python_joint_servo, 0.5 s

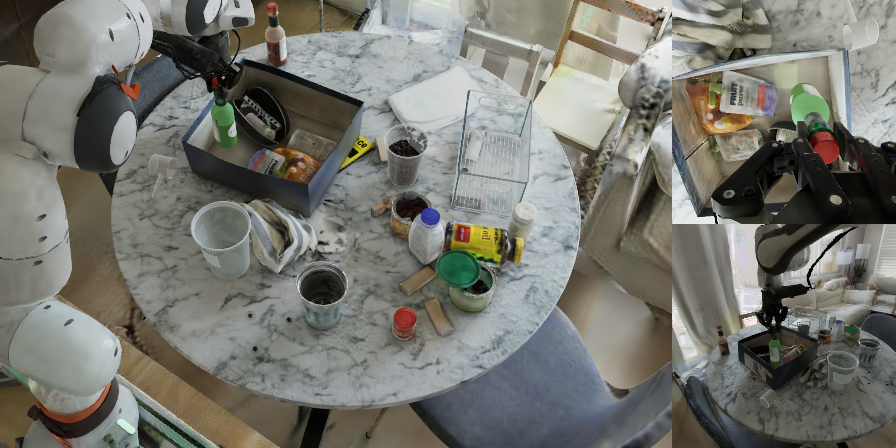R joints 8 18 10 -100 -4 117 19, 608 187 234, -3 -1 -100, 1 100 -1, 28. Camera -144 -608 1266, 48 32 -82, 56 -83 0
arm.servo_j([0.133, 0.317, 0.182, -1.749, -0.072, 2.046, 0.337])
arm.gripper.move(0.028)

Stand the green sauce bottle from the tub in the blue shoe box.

arm.servo_j([0.134, 0.354, 0.175, -1.845, -0.083, 2.208, 0.354])
arm.gripper.move(0.000)
